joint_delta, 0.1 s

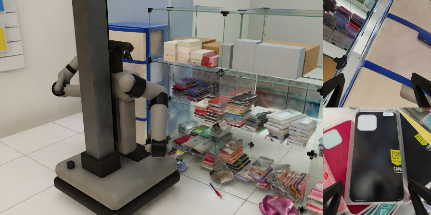R joints 29 40 -37 -134 -3 41 -1, 286 2 139, 53 47 -71, 67 -75 0, 88. L joints 43 71 125 -141 29 -37 -90, 283 244 637, 77 -1 -64, -31 86 -40, 90. Camera -1043 -1102 1031, 73 59 -34, 63 -78 0

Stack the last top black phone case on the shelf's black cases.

R499486504536500471496502 L500500500500500500500499
